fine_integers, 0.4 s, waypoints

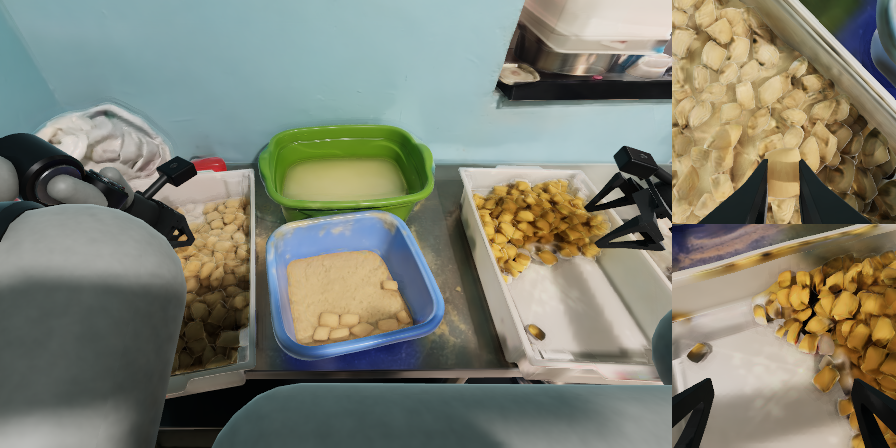R 466 -396 179, 19 58 -80, 95 -31 0, 89. L 451 322 153, 37 -29 -88, -56 -83 3, 18. Base. Camera 62 59 585, 70 0 -71, 0 -100 1
46582,-39622,17917,-21572,-15636,-7255,8917,45068,32165,15320,27677,-8456,6794,1813,0,0,0

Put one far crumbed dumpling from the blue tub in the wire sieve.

46572,-39622,17905,-21575,-15632,-7250,8917,42660,43536,15692,28900,-5557,7680,1567,-10,-1,1
